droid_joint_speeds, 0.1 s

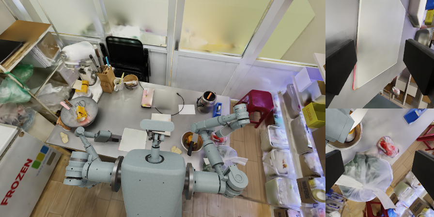R joints -147 -107 -65 -117 99 -149 64, 338 -405 376, 28 -1 -96, 59 -79 18, 88. L joints 34 86 50 103 118 128 -6, 331 343 50, 15 -83 -55, 11 -54 84, 59. Camera -134 -43 1371, 51 3 -86, 9 -100 2

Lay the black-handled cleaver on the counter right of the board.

[0.00, 0.00, 0.00, 0.00, 0.00, 0.00, 0.00, 0.00, -0.06, -0.15, -0.15, -0.03, -0.12, 0.16, -0.02, 0.32]
